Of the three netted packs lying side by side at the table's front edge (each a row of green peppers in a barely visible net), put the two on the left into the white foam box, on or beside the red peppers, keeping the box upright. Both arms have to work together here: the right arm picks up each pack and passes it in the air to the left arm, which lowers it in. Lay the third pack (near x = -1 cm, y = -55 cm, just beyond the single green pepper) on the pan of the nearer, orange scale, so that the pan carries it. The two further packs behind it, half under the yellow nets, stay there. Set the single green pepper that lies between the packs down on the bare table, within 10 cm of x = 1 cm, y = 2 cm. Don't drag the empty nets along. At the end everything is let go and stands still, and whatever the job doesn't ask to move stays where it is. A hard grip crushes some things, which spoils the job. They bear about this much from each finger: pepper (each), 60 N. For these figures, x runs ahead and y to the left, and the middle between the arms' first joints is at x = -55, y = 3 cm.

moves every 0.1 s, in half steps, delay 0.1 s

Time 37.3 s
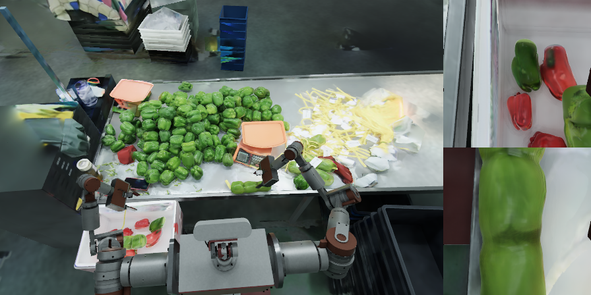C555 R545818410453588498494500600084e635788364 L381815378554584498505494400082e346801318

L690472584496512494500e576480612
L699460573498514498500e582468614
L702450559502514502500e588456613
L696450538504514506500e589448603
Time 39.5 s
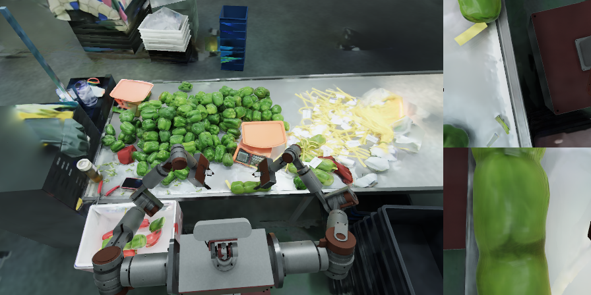C555 R543823409453588500498499600084e633792362 L481792396544590493484500401082e393774368

R498528498
R500528500
R500528500
R500528500e493520483
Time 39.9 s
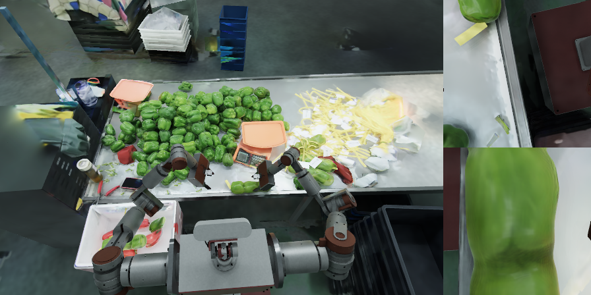C555 R542829409453588500499500600084e632796359 L481792396544590493484500401082e393774368

R500528500e491520483
R498528500
R500528498
R500526498
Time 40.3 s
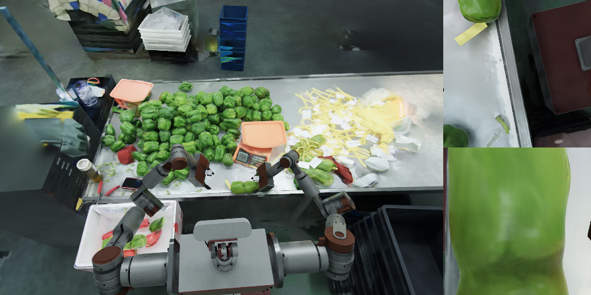C555 R542835409453588500499500600084e631799357 L481792396544590493484500401082e393774368

R500520500
R500514500
R500506500500500500460
R500502500500500500460
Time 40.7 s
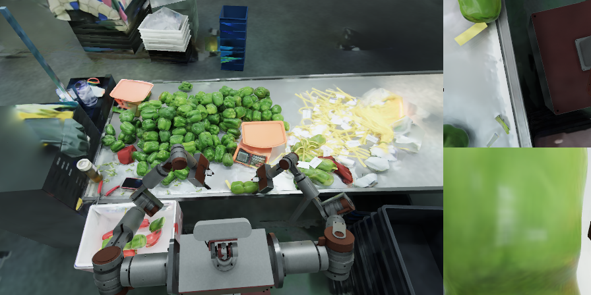C555 R542839409453588500499500600075e631800355 L481792396544590493484500401082e393774368

R500500500500500500460
R500500500500500500460
R502502500500500500460
R500500500500500500460
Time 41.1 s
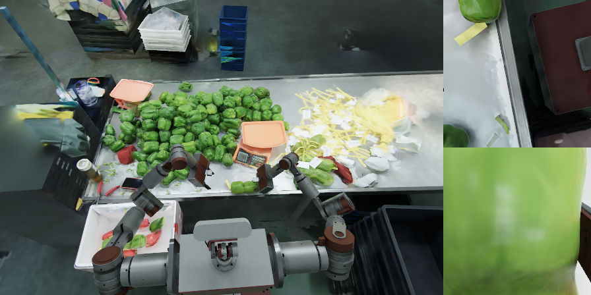C555 R542839409453588500499500600056e631800355 L481792396544590493484500401082e393774368

R500500500500500500460
R500488500
R500476500
R502474500500500502490
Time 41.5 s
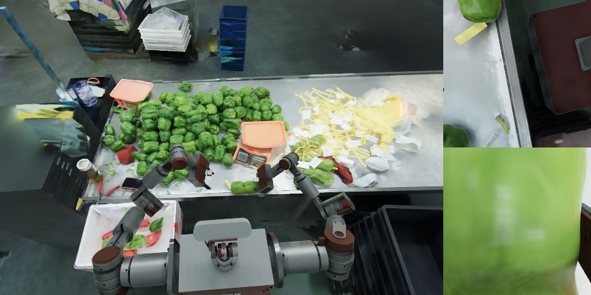C555 R542838409454589500499500600056e631800355 L481792396544590493484500401082e393774368

R500472502
R500474500
R498472500500500504490
R498472500
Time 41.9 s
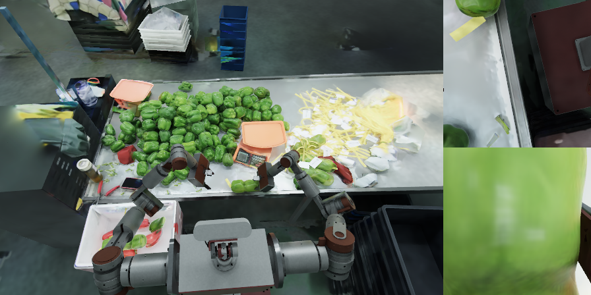C555 R543833409453588499499500600056e631798357 L481792396544590493484500401082e393774368

R500470502
R500470502e487498507
R500472502e485500507
R498484500
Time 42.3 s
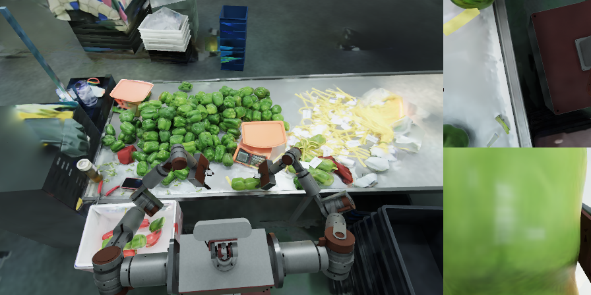C555 R543826409452588500499500600056e630797358 L481792396544590493484500401082e393774368

R500496500
hold
hold
R484496499500502498490e486502505
R444492494e445510512
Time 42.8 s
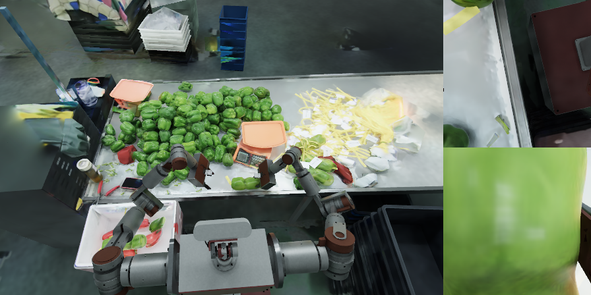C555 R542826409452588500499500600056e627797359 L481792396544590493484500401082e393774368

R393484486502504498490e397520517
R357474476502510498490e361522514
R340462466502512500490e339516506
R337450456502514502490e330508494
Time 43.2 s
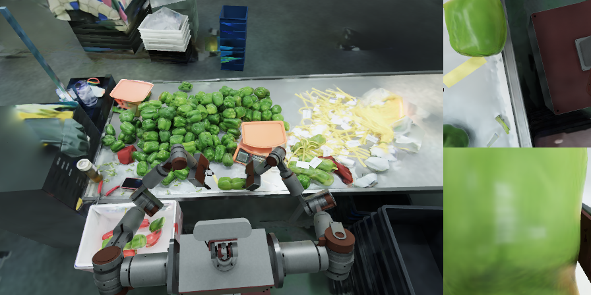C555 R519821406454589504506499600056e606800361 L481792396544590493484500401082e393774368

R353444449500514502490e343500485
R383448451498510504490e373494481
R428466469500506504490e423494484
R473488488e471498492
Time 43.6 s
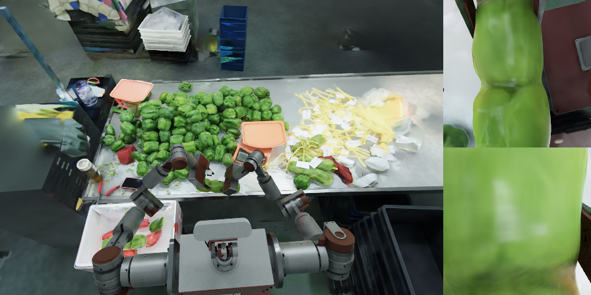C555 R492811396452588507514500599056e578801359 L481792396544590493484500401082e393774368

R494498498
hold
hold
hold
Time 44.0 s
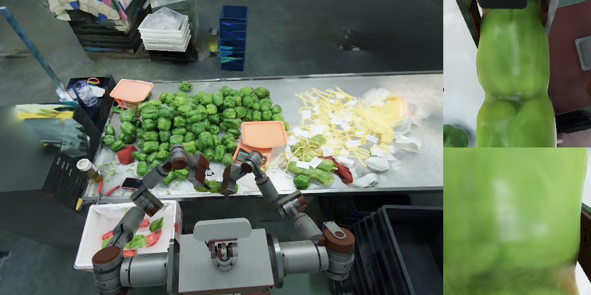C555 R490811396453588508516499599056e575800358 L481792396544590493484500401082e393774368

R500488496
R498478494
R498474494
R498476496
R498476496
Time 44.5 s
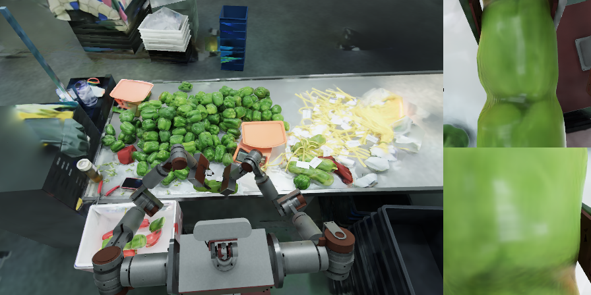C555 R490807395453588508516500599056e573799359 L481792396544590493484500401082e393774368

R500474496
R500474498
R498474500
R498472500
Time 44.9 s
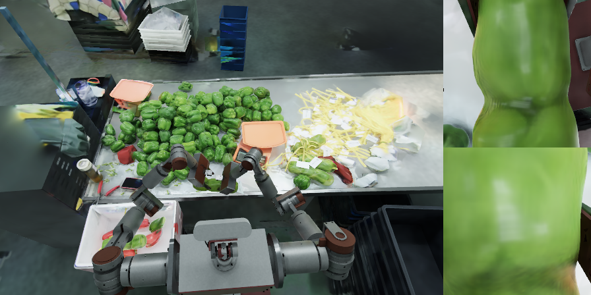C555 R490801394453588508516500599056e572796361 L481792396544590493484500401082e393774368

R500474500
R500474502
R500474502
R500474500
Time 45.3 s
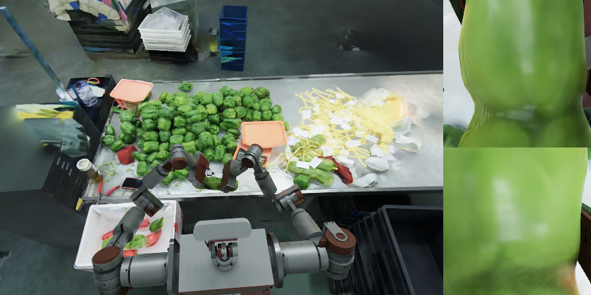C555 R490796394452588508516499599056e570793364 L481792396544590493484500401082e393774368

R500474500
R498484500
R498496500
hold
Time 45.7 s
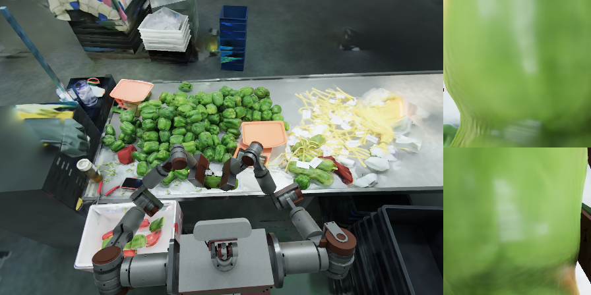C555 R490792394452588508516499599056e568790365 L481792396544590493484500401082e393774368

hold
L500500500500500500460
L500500500500500500460
L500500498500502500460
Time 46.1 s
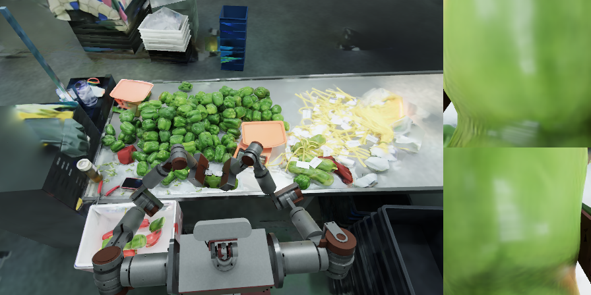C555 R490792394452588508516500599056e568790365 L481792396544590493484500401061e393774368

L500500500500500500460
L500500500500500500460
L500500500500500500460
L500500500500500500460
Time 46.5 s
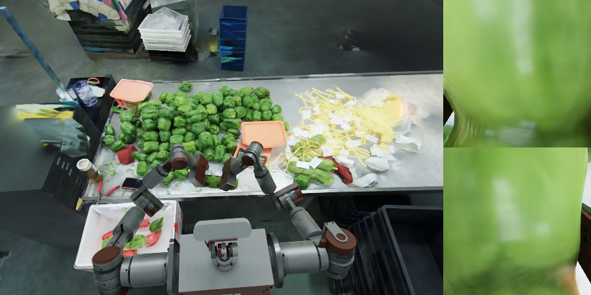C555 R490792394452588508517500599056e568790365 L481792396544590493484500401056e393774368

hold
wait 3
R500500500500500500529
R500500500500500500529
R500500500498502500520
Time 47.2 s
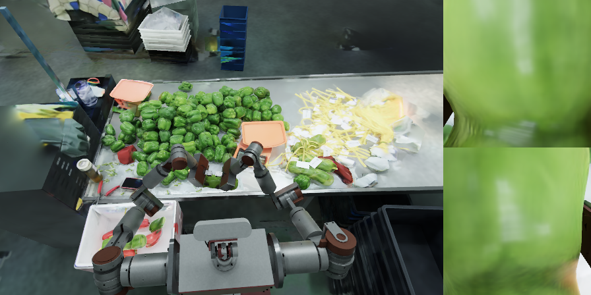C555 R490792394452588508516499599073e568790365 L481793396543590493484500401056e393774368

hold
hold
hold
R504490500
R506478500
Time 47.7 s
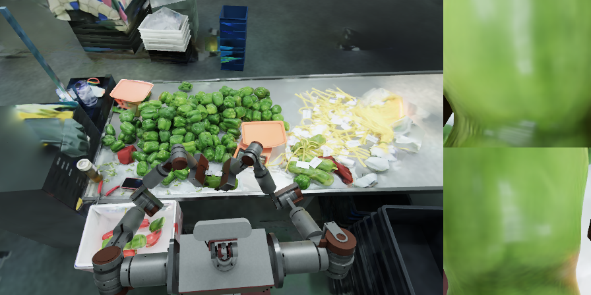C555 R490791394452587508516500599084e568790366 L480793396543590493484500401056e393774368

R504472498
R504472498
R506474498
R506474498
